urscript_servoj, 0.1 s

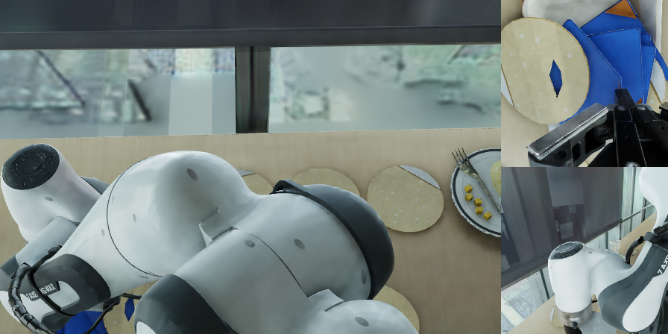R joints 33 53 9 -95 -14 146 54, 494 444 73, -1 1 -100, 7 100 1, 2. Camera -10 190 1211, 53 0 -85, -1 -100 0
servoj([0.5708, 0.9165, 0.1631, -1.6524, -0.2528, 2.5562, 0.9435])
rq_move(250)

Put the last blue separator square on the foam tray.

servoj([0.5891, 0.9469, 0.1513, -1.6164, -0.2585, 2.5584, 0.9760])
rq_move(255)
